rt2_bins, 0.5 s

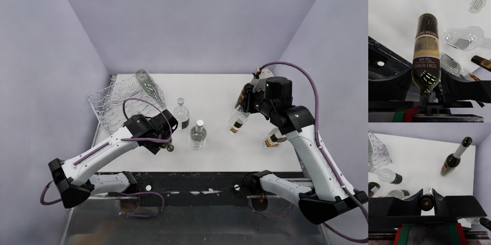R 304 -223 298, 82 16 -54, 18 -98 -1, 27. L 180 135 186, 43 5 -90, 72 -62 31, 75. Camera -112 44 853, 50 -1 -87, -1 -100 0

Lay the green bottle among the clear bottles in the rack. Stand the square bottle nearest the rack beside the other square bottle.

0 103 87 114 132 132 58 255 128 128 128 128 128 128 154
